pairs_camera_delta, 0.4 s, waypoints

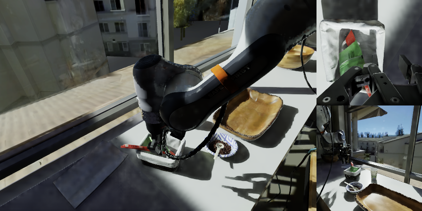R 12 153 648, 11 75 65, -36 64 -68, 38. Camera 661, -6 -82 -56

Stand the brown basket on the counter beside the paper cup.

position x=+0 y=-4 z=+0 rotation rx=+0.3 ry=-0.1 rz=+0.1 grip=+1
